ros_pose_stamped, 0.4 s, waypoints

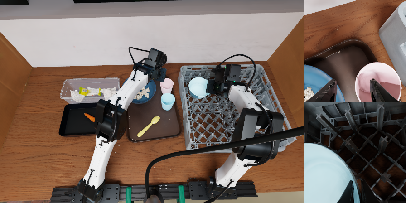R 479 -309 131, 61 14 -78, -3 -98 -20, 7. L 556 -51 152, 55 -31 -77, -38 -92 10, 34. Camera -13 2 849, 50 -1 -87, -3 -100 -1
right_pose: {position: {x: 0.4790, y: -0.3087, z: 0.1311}, orientation: {x: -0.942, y: 0.048, z: -0.320, w: 0.090}}
right_gripper: {position: 0.0071}
left_pose: {position: {x: 0.5560, y: -0.0506, z: 0.1517}, orientation: {x: 0.926, y: -0.167, z: 0.319, w: 0.111}}
left_gripper: {position: 0.0345}

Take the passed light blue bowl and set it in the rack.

right_pose: {position: {x: 0.4802, y: -0.3141, z: 0.1291}, orientation: {x: -0.943, y: 0.050, z: -0.318, w: 0.080}}
right_gripper: {position: 0.0000}
left_pose: {position: {x: 0.5535, y: -0.0518, z: 0.1447}, orientation: {x: 0.928, y: -0.170, z: 0.313, w: 0.109}}
